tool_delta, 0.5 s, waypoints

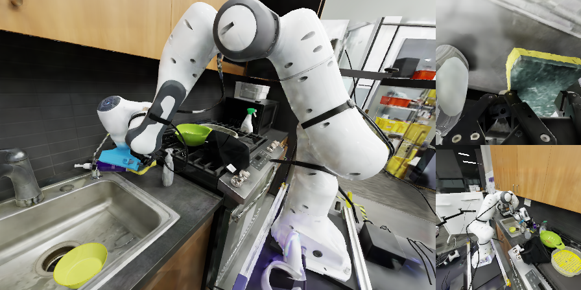R -280 417 687, 7 87 49, -98 -3 19, 48. Camera 607, 5 37 93, 99 -14 0

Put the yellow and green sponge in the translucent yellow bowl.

R503491469504501499490
